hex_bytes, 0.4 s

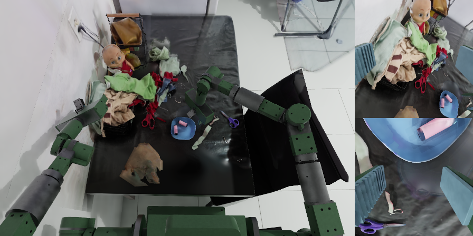R 87 1026 489, -3 100 1, -57 -2 82, 60. L -312 756 418, 1 61 79, 89 -36 27, 86. Camera 1105, 0 90 43, 100 0 0

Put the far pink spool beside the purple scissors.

A5292A83E82B7E72D23FB800800800800800800000
